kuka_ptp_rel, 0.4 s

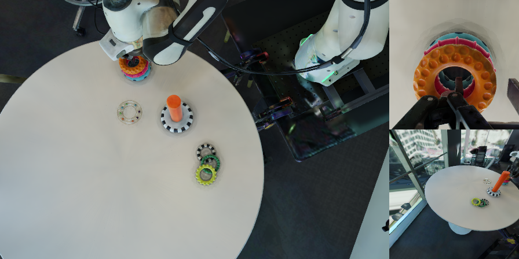R joints -34 23 12 -119 -6 142 -78, 545 -222 75, 0 0 -100, -87 49 0, 51. Camera 568 238 1066, -8 -18 -98, -91 41 0

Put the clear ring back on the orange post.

PTP_REL {A1 -0.02, A2 -0.07, A3 0.01, A4 -0.12, A5 0.01, A6 0.02, A7 -0.01}
GRIP(49.7)
